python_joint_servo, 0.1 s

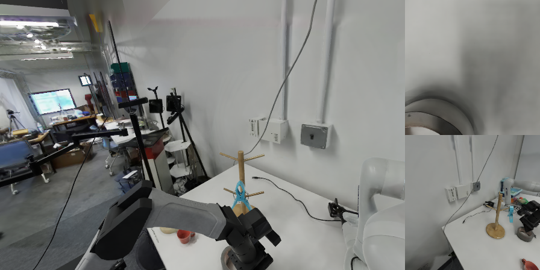R joints -19 133 97 -35 -4 -8, 450 -150 39, 34 -5 -94, -17 -99 -1, 48. Camera 213 -386 641, 51 79 -33, 81 -58 -13
arm.servo_j([-0.330, 2.327, 1.698, -0.604, -0.063, -0.146])
arm.gripper.move(0.048)

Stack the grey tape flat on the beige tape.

arm.servo_j([-0.326, 2.327, 1.681, -0.602, -0.057, -0.144])
